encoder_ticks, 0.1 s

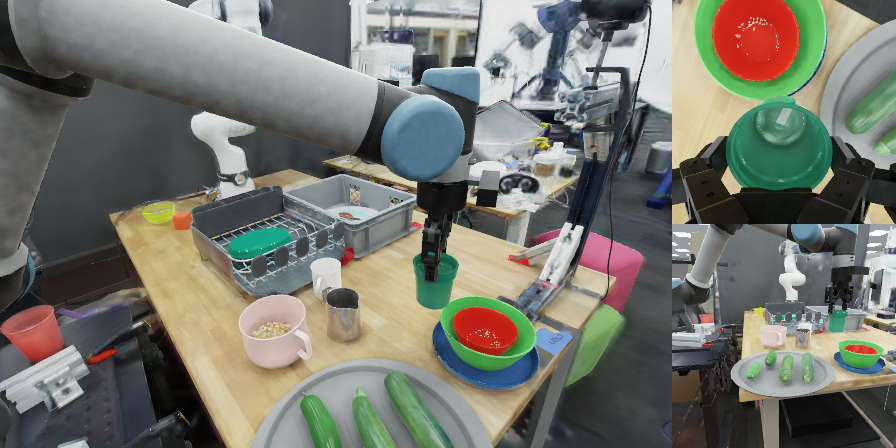R joints -212 -53 75 -111 -90 33, 681 -267 195, 0 1 -100, -91 -42 0, 73. Camera 255 -545 506, 56 71 -42, 77 -64 -6
-365,1448,2896,780,1025,2423,73

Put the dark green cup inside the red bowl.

-382,1574,2659,889,1024,2407,33
